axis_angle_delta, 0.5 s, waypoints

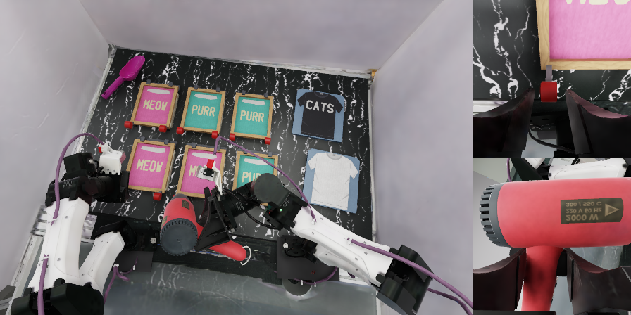R 24 36 297, -47 88 3, 39 23 -89, 54. L 146 344 61, 29 -2 -96, -8 -100 0, 47. Camera 38 -43 856, 30 0 -95, 4 -100 1

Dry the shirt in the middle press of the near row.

right position: -0.5 -2.0 0.3; rotation: 0.21 -0.93 0.29 0.2; gripper: 3.5
left position: -0.4 -1.5 8.2; rotation: 0.09 -1.00 0.05 1.0; gripper: 4.8
